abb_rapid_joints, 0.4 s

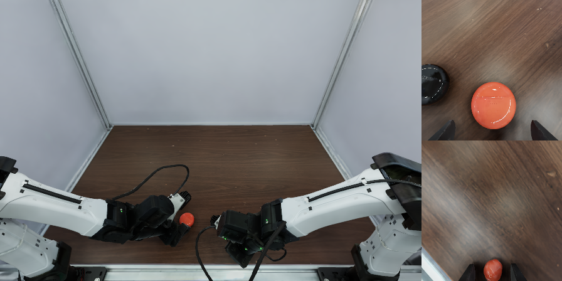R joints 81 97 51 -26 9 27, 84 -70 14, 21 27 -94, 79 -62 0, 35. L joints -70 84 30 3 -17 -20, 159 103 35, 48 -47 -74, -70 -71 0, 74. Camera -173 -3 655, 77 1 -64, 0 -100 -1
T_ROB_R: MoveAbsJ [80.5,97.3,51.1,-26.4,8.9,27.1], vmax, fine, tool0;
T_ROB_R: g_MoveTo 34.6;
T_ROB_L: MoveAbsJ [-70.4,84.0,29.9,3.1,-17.2,-19.9], vmax, fine, tool0;
T_ROB_L: g_MoveTo 73.6;

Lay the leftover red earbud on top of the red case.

T_ROB_R: MoveAbsJ [80.5,97.9,51.8,-26.4,8.9,27.1], vmax, fine, tool0;
T_ROB_R: g_MoveTo 34.1;
T_ROB_L: MoveAbsJ [-71.2,79.5,30.4,-0.4,-18.3,-20.8], vmax, fine, tool0;
T_ROB_L: g_MoveTo 73.9;
